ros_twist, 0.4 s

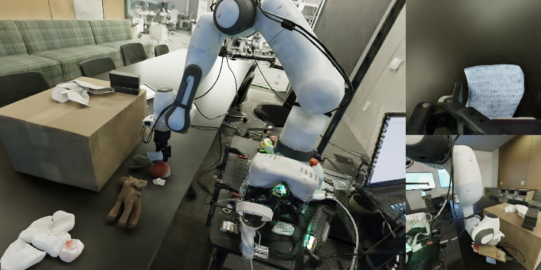R 516 -71 16, -2 1 -100, -75 67 2, 87. Camera 199 652 664, 15 -83 -53, -95 -28 16

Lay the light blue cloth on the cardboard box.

twist: {linear: {x: 0.000, y: 0.000, z: -0.001}, angular: {x: 0.00, y: 0.00, z: 0.00}}
gripper: {position: 0.087}
